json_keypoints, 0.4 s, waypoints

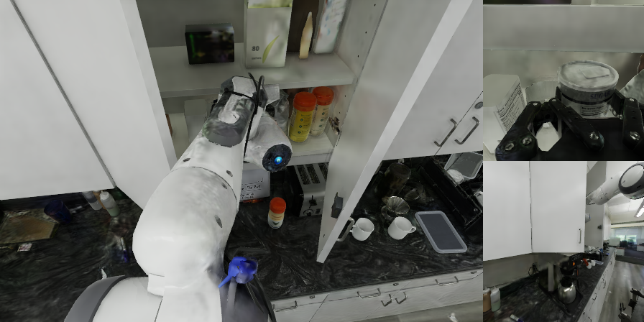R 866 -9 695, 93 27 -24, 28 -96 0, 68. Camera 153 -60 1166, 70 6 -72, 9 -100 0
{"arm": {"points": [753.6, -40.8, 723.8, 853.4, 33.8, 695.0, 877.8, -51.1, 695.1]}}

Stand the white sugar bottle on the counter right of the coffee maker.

{"arm": {"points": [607.4, -86.6, 720.7, 709.2, -25.7, 690.5, 724.8, -71.7, 689.3]}}
